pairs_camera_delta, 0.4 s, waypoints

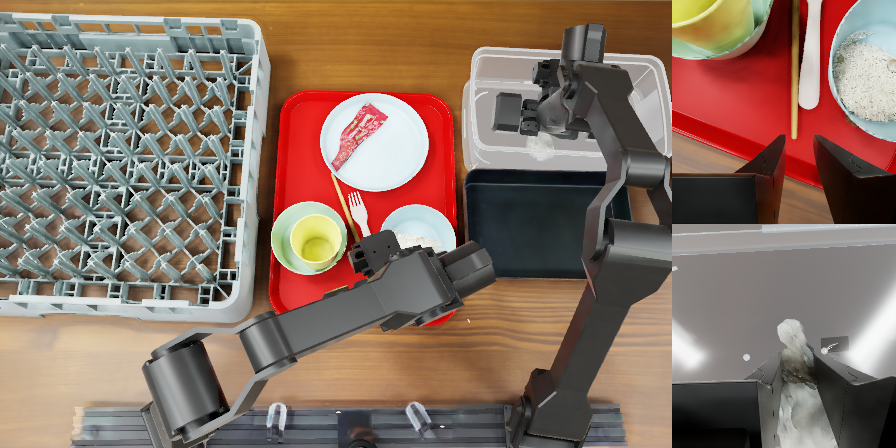R 350 -168 975, 5 3 100, 99 10 -5, 17. L 71 99 838, -9 6 99, 94 -33 10, 19. Camera 900, 0 -31 -95

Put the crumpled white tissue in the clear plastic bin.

R: position x=+0 y=-1 z=-5 rotation rx=+0.0 ry=-0.1 rz=-0.2 grip=+15 | L: position x=+0 y=+6 z=+19 rotation rx=+0.0 ry=+0.3 rz=-0.3 grip=-1
